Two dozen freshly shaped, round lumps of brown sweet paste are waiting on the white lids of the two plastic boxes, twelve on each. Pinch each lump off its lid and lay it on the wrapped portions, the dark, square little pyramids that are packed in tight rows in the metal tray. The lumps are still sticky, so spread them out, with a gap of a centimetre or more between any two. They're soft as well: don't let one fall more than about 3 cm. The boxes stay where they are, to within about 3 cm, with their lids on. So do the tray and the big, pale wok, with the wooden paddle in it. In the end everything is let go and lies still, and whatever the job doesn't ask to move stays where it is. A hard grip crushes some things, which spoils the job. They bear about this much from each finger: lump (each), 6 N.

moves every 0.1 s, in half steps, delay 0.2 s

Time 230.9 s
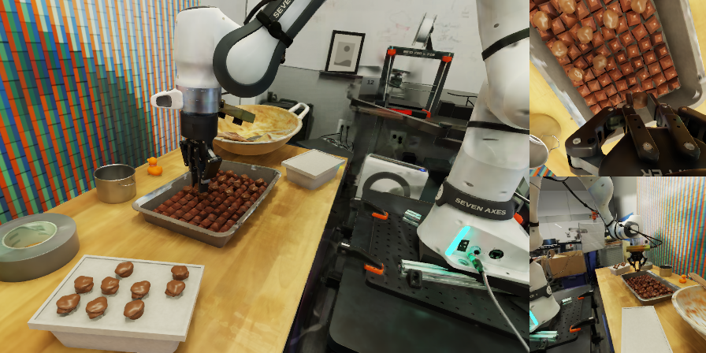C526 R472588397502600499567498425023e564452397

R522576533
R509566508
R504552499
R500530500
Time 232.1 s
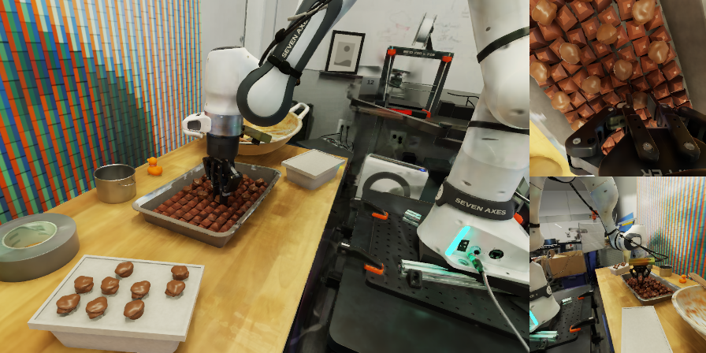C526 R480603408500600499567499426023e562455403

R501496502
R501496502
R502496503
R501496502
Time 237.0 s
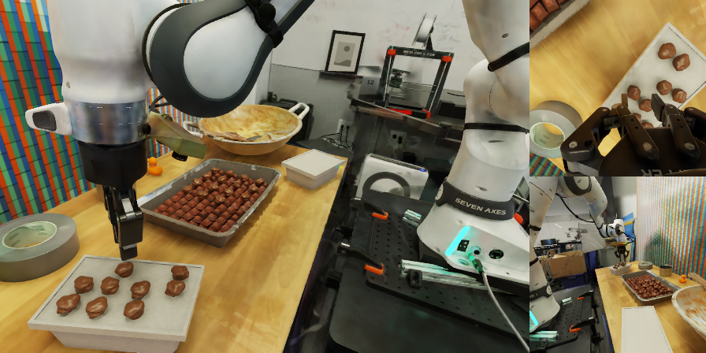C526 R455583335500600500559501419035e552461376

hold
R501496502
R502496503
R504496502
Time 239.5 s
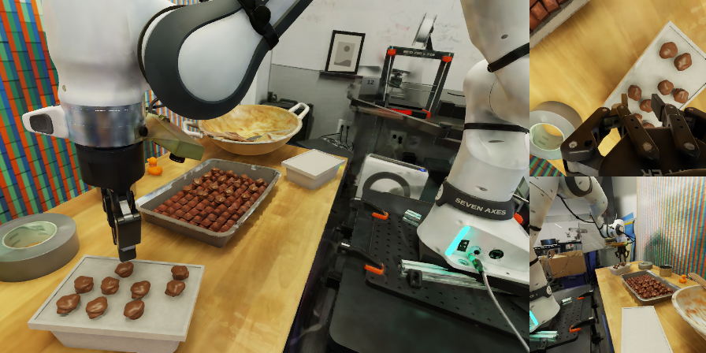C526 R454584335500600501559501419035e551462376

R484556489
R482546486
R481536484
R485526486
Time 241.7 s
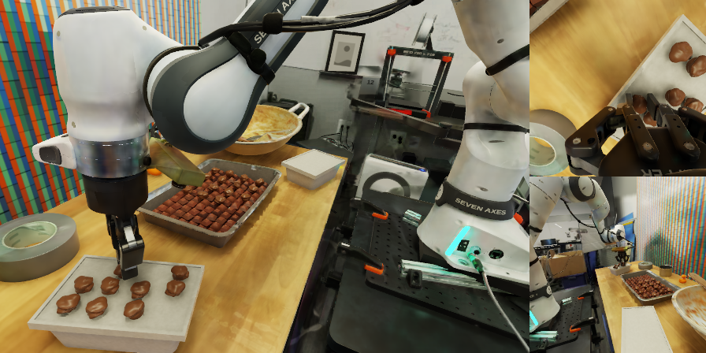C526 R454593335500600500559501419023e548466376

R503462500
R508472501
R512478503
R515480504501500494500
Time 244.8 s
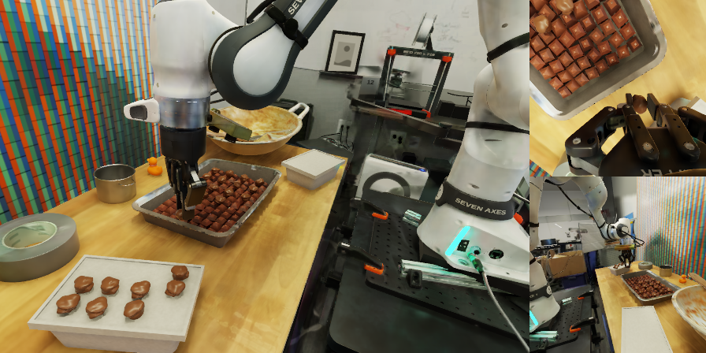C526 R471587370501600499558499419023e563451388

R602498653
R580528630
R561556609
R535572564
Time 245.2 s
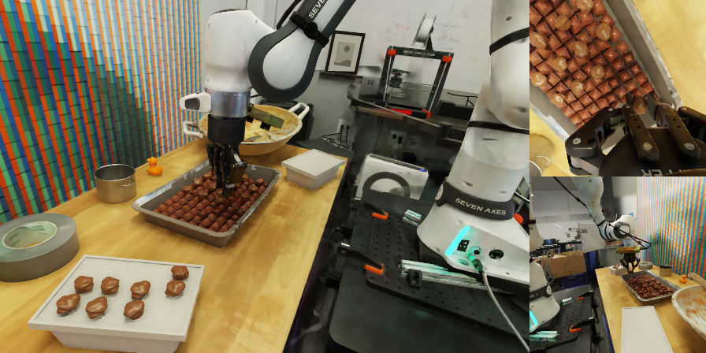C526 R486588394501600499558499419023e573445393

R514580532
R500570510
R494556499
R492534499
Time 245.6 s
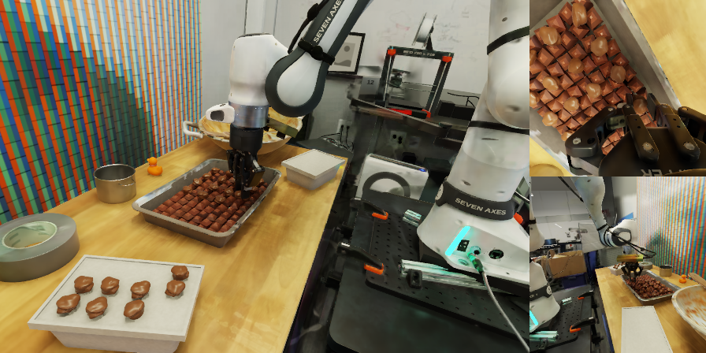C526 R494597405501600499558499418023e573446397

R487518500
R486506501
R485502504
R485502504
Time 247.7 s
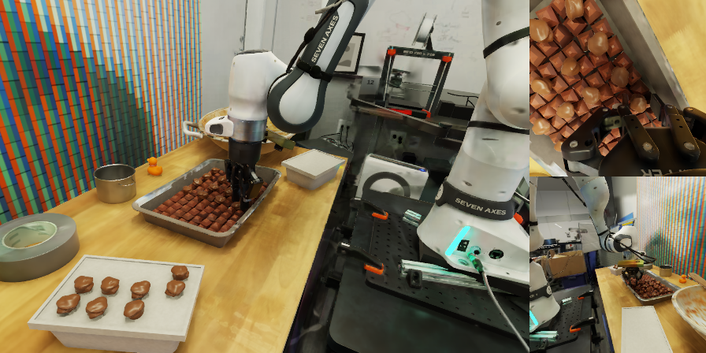C526 R493602405500600500559500419036e568450399

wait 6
R506480498
R509464498
R507424482499494498500
R506388468499490498500
R494386422499478496500
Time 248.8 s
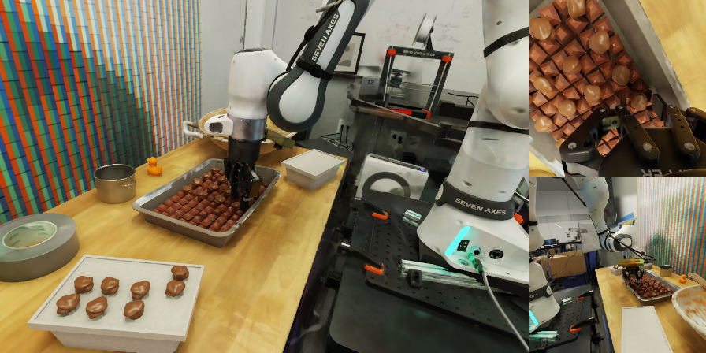C526 R492601405499600500559501419038e569449398

R484396385500470497500
R480432350499462496500
R476464331499460496500
R474486328498458494500
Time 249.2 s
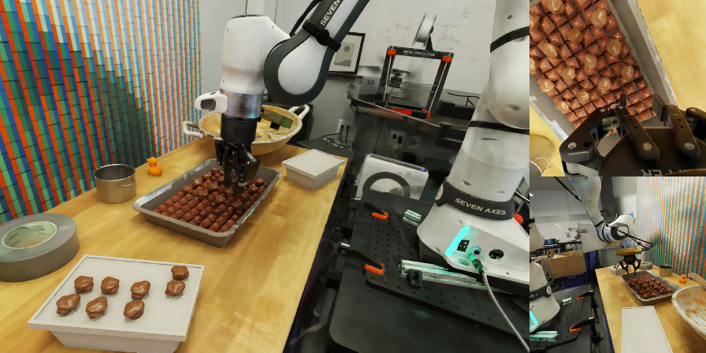C526 R488587394498600501567502426038e576444392

R469498331498458494500
R462504336498456494500
R456508341499458496500
R457512355501460494500
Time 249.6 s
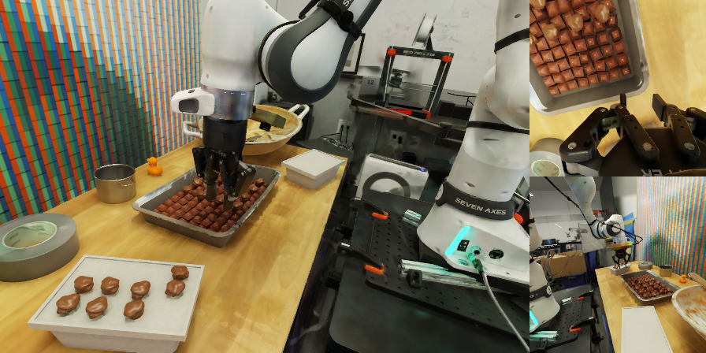C526 R484582368497600500581502442038e575443385

R459512368500462493500
R465512394500468493500
R470512413500474493500
R479512441501484494500
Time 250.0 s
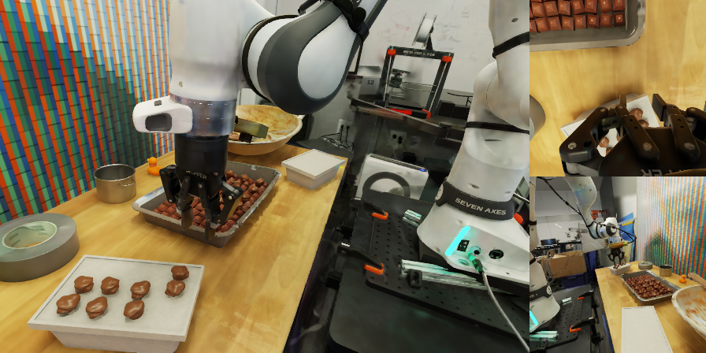C526 R478582345497600500592502460038e568447382

R484510459499490496500
R492508479499494496500
R496506491501496494500
R499506496
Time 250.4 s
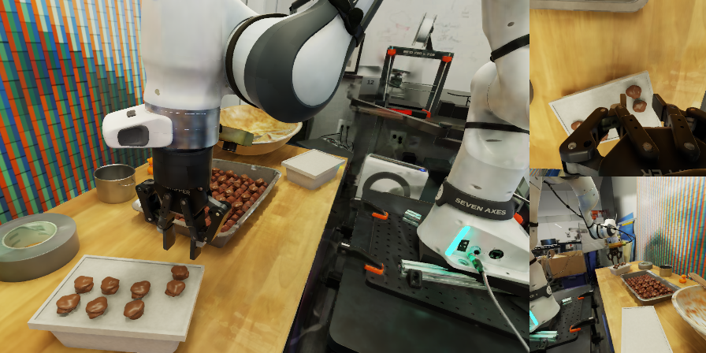C526 R475583336498600499595502468038e563450380

R500504497
R502504496
R502504496
R502504496
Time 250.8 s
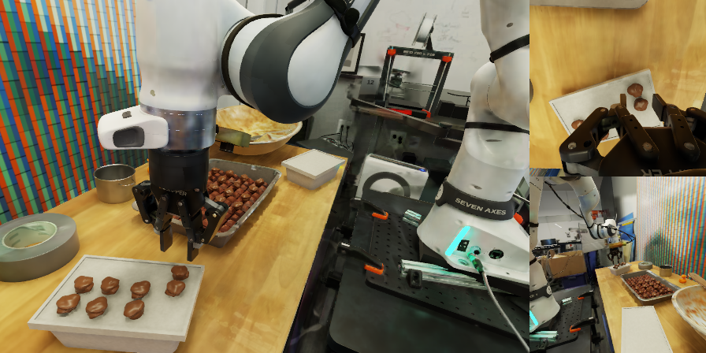C526 R475583335498600500595501468038e563451380

R500504497
hold
hold
hold
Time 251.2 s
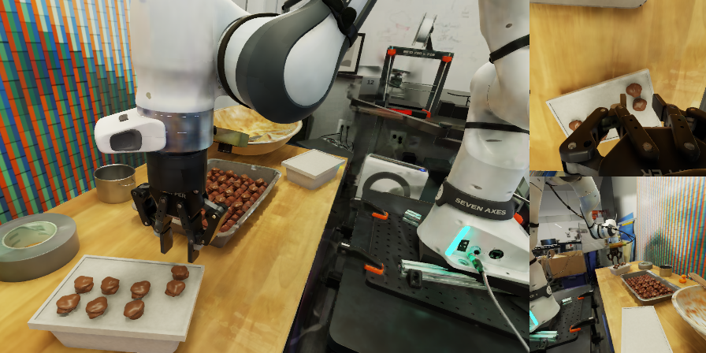C526 R475584335500600500595500469038e562451380

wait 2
R496510501
R490520497
R490536497
R490546497
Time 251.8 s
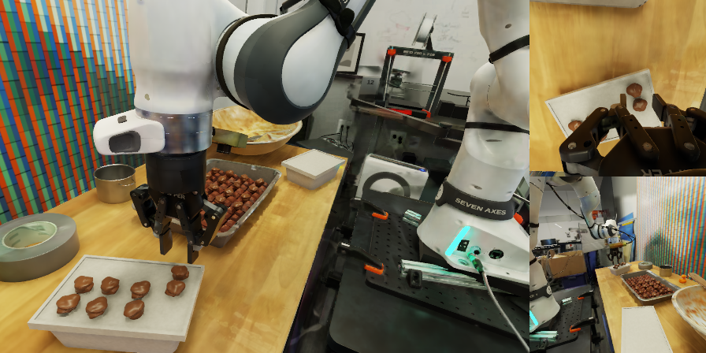C526 R475584335500600500595500469038e561452380

R492548499
R490546497
R489534496498506504500
R489524496498506507500
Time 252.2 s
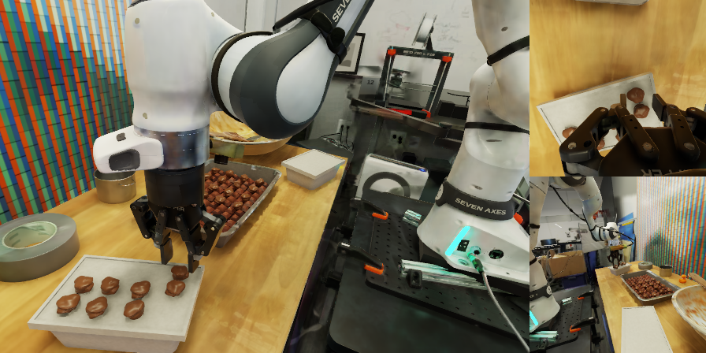C526 R475589335502600501596498471038e558455381

R493514498498506507500
R497506500498504507500
R500504500499504506485
R500502500499504506485
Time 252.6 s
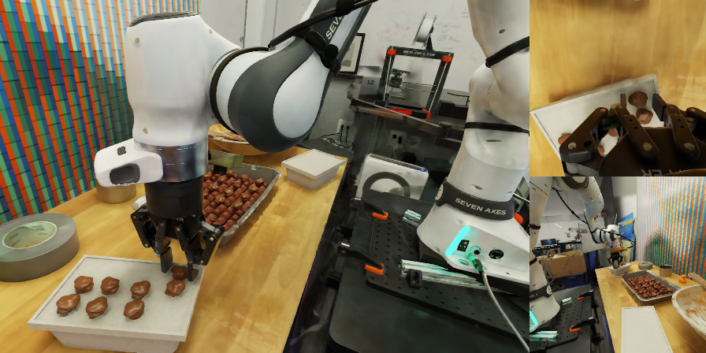C526 R475593335502600500596498471038e556457381

R500504500499504506488
R500502500499506506500
R500502500499506506500
R500502500499506506500
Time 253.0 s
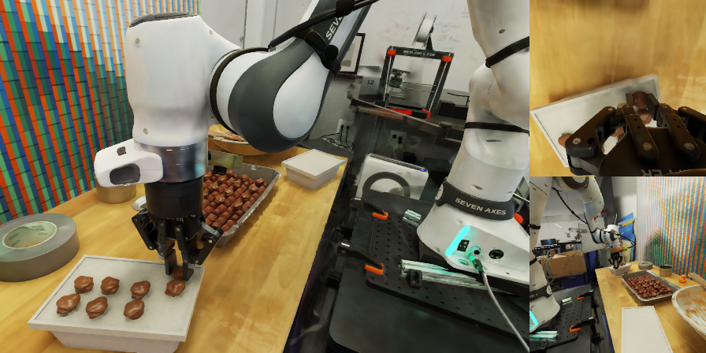C526 R475593335502600500596498471023e556457381

R500502500499504506500
R503502500
hold
R502498503
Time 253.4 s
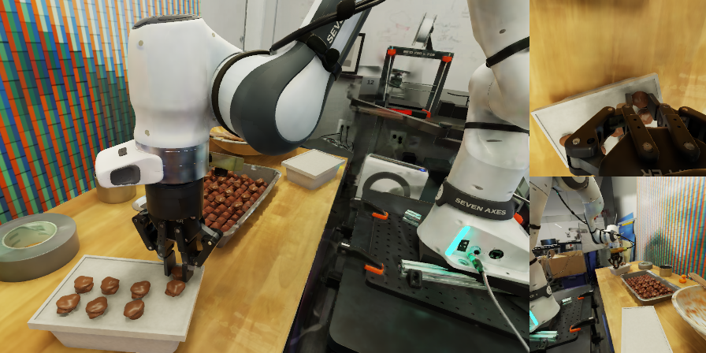C526 R474594335501600500595499469024e556457380

R502496503
R508488504
R512482506
R512470506
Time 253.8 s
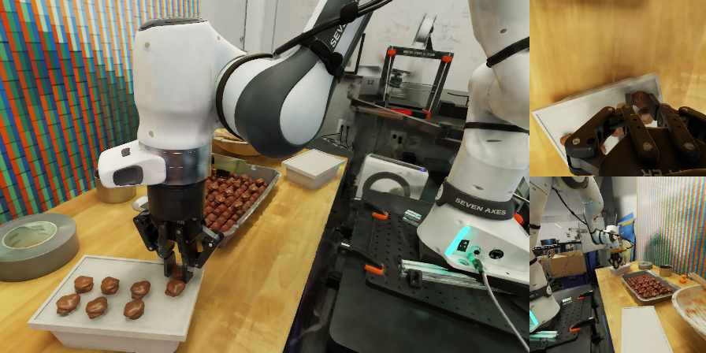C526 R474594334499600500595500469024e556456380

R509462506
R504462502
R500466497
R505476496498500494500
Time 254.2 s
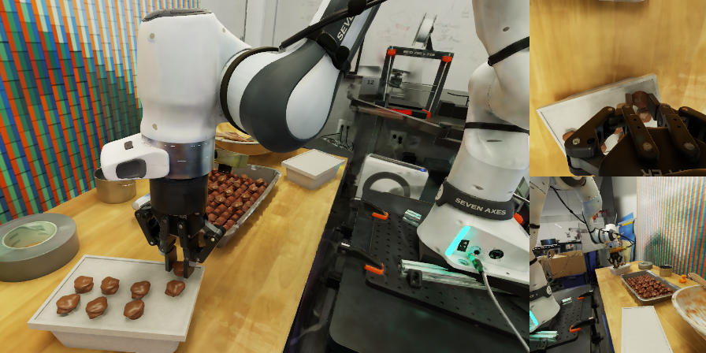C526 R474591335498600501595502469024e558455380

R508484497497500492500
R512490499498500491500
R512492499498500491500
R512492499498500491500
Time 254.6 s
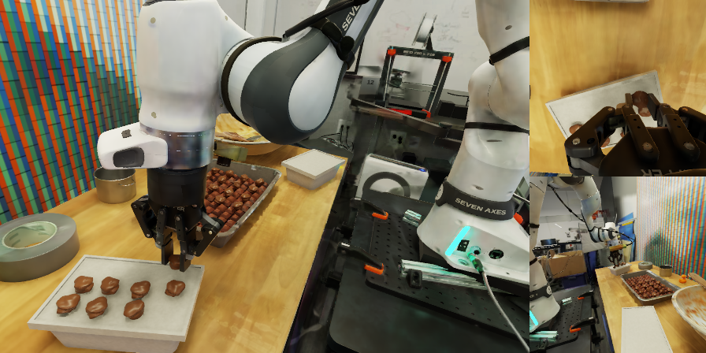C526 R473588335496600501595504469024e560453379

R512492499498500491500
R507492500498500494500
R500492500
R497496500
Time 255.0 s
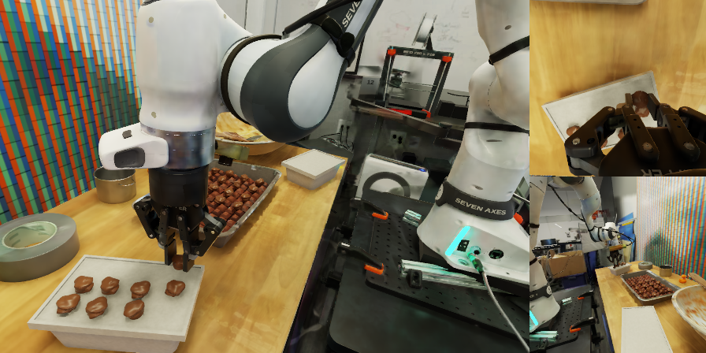C526 R475588335498600501595502468024e560453380

R496498498
hold
hold
hold
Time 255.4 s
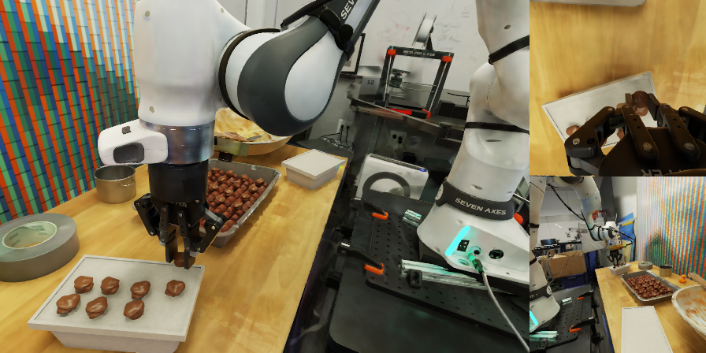C526 R475587335500600500595501469024e560453380

hold
hold
hold
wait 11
R498490514
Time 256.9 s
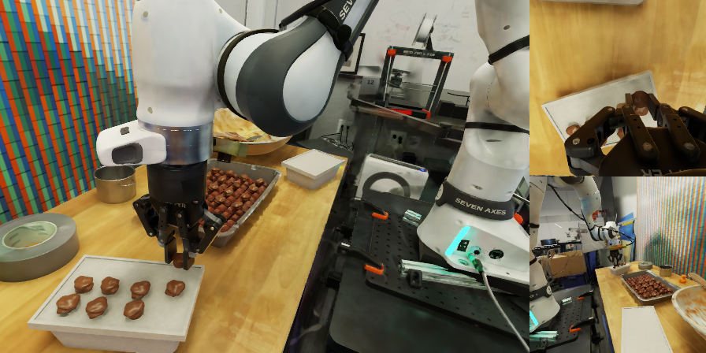C526 R475587335500600500595500469024e560453380

R496482528
R481482572
R469482613
R459484653
R456486672
R456488678
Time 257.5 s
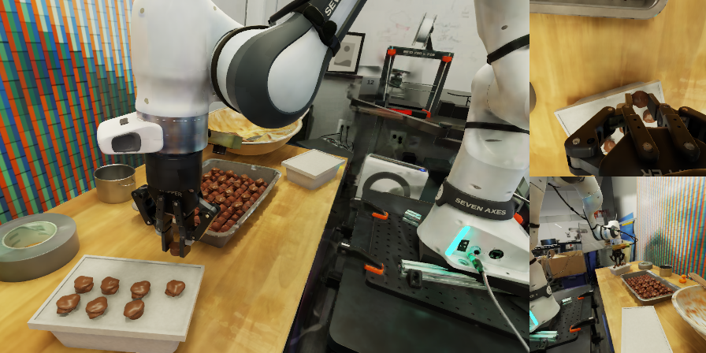C526 R471586343499600500595500469024e560453383

R458492674
R456494668
R452500663
R451514659
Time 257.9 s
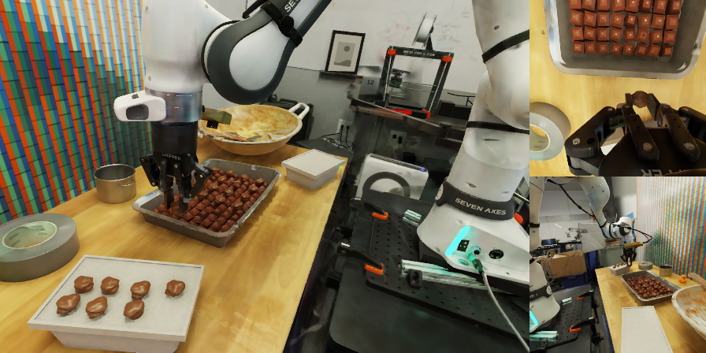C526 R464585371499600501595501468024e560454392

R450528654
R452558626
R453582600
R464592559
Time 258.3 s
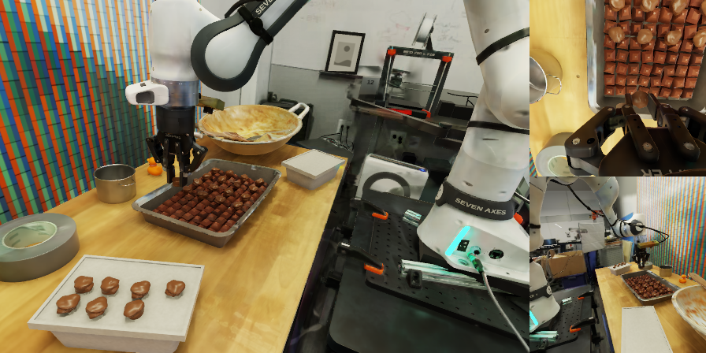C526 R457586396499600501595501468024e558458400

R473592530
R484570512
R491548504
R492524503504498505500
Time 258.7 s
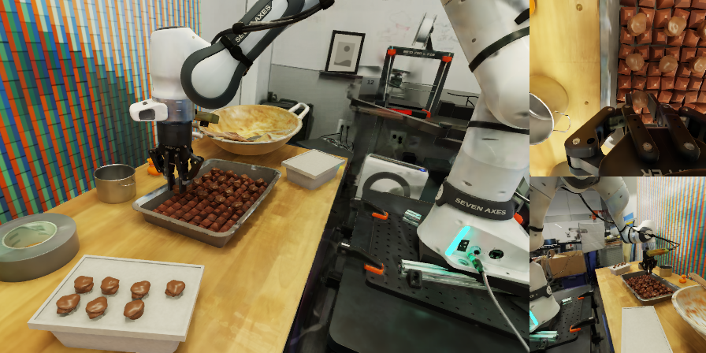C526 R454598405501600499595498468024e553467405

R492508506504498505500
R490500510504498505500
R490498510504498505500
R493500510505498504500
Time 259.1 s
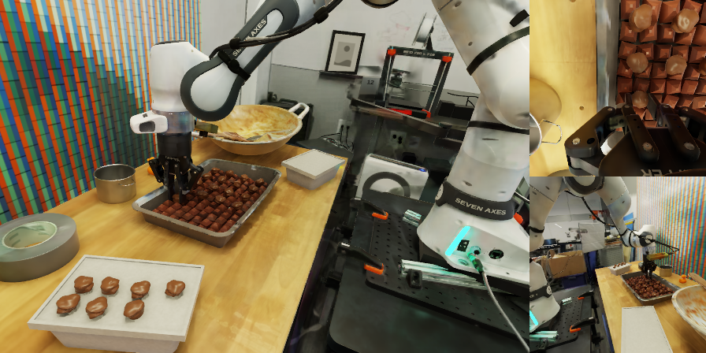C526 R454603404502600498595497468024e551470406

R494500509505498504500
R493500508
R496502505
hold
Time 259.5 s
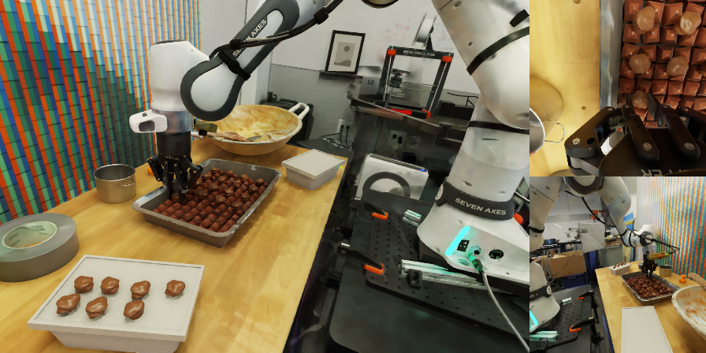C526 R454603405501600499595499469024e550470406

hold
hold
hold
hold
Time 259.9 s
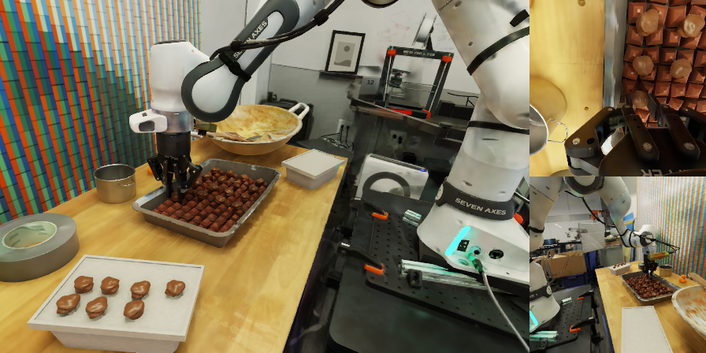C526 R453603406500600500595500470024e550470406

hold
hold
hold
R502498499500500500514
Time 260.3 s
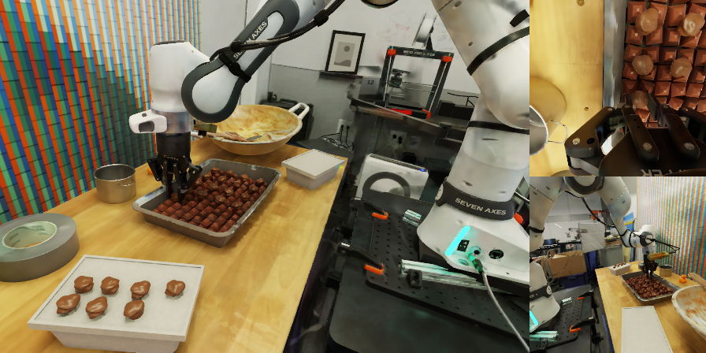C526 R453603406500600500595500469024e550470406

R502498499500500500514
R502498499500500500512
hold
hold
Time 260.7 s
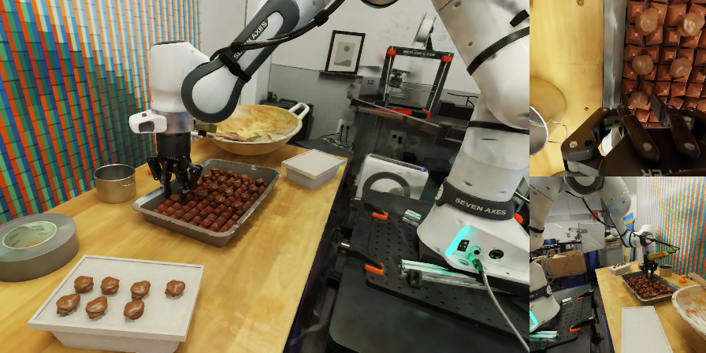C526 R453603406500600500595500469036e550470406

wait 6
R507478500
R512458499
R510418477500504500500
R509382456499508498500
R500386403498518497500
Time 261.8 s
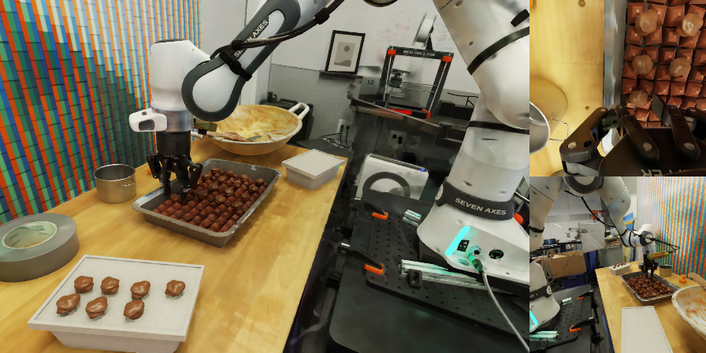C526 R453601406499600501595501469038e551469405

R494404362496526495500
R492442329496532495500
R493474310495534494500
R493494310497536492500
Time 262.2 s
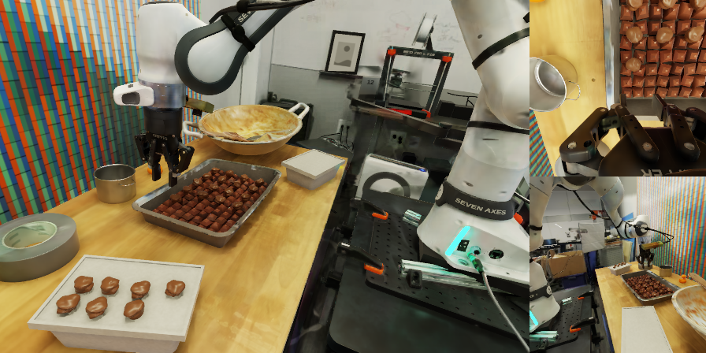C526 R449586393497600501592503461038e554462399

R488500317497538492500
R480500323497538492500
R472502326497538492500
R469506341497538492500
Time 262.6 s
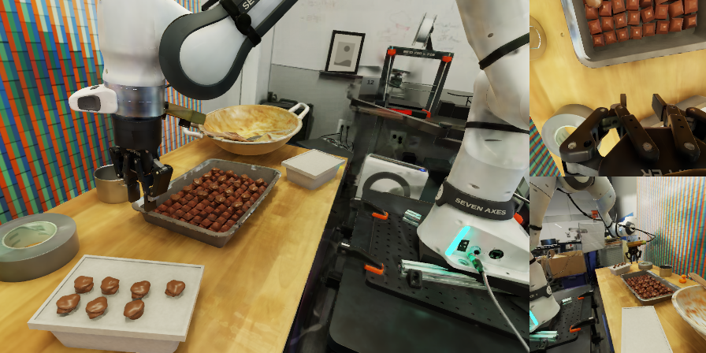C526 R449584363497600501584503446038e552461388

R468508354497538492500
R471510382497532492500
R473510403497526492500
R477510435497516492500
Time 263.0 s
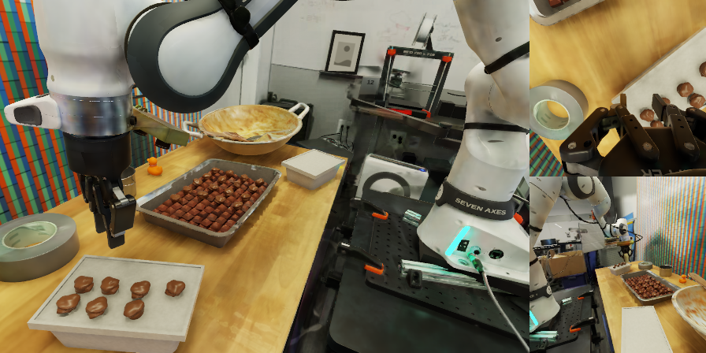C526 R446583337497600501573503432038e548465377

R481510457497510492500
R486510478497506492500
R490508493497504492500
R493506498497504492500
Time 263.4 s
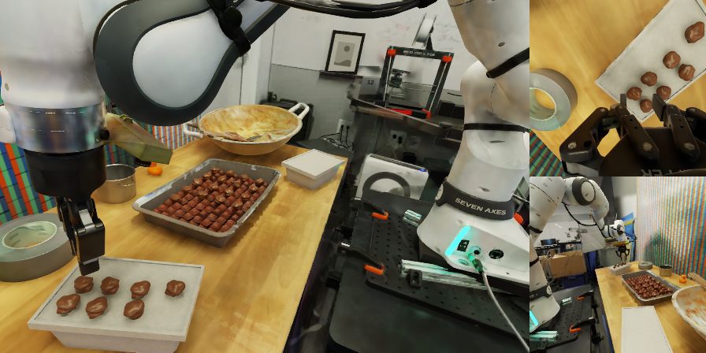C526 R444583326497600501568503427038e546469372

R496506498498504491500
R498506497498502491500
R498506497498502491500
R496504495498502494500
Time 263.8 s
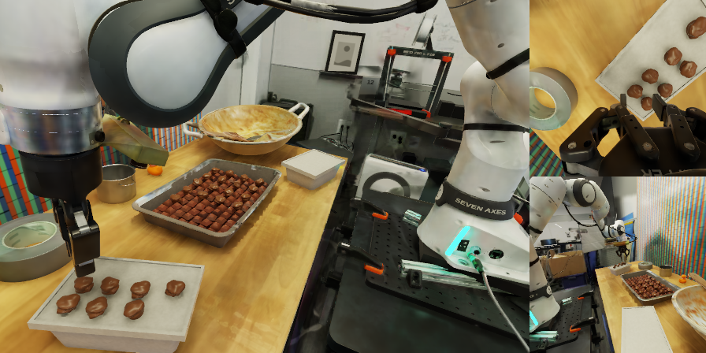C526 R443584326497600501567503426038e545470371

R495504496
R496502498
hold
hold
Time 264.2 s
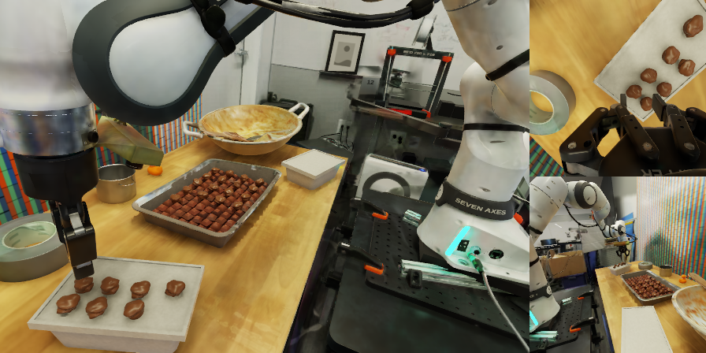C526 R443584326500600500566500425038e544472371

hold
R502498503
R504498502
R504498502
